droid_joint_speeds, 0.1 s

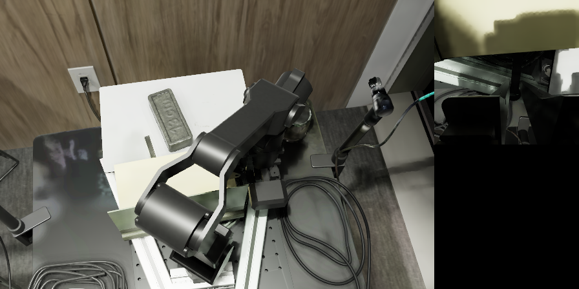R joints -39 78 44 -57 0 -129, 154 -125 62, -1 1 -100, 100 0 -1, 12. Camera -196 -1 904, 44 -6 -89, -13 -99 0

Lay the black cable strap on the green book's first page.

[-0.27, 0.25, 0.38, -0.19, 0.06, -0.27, 1.00]
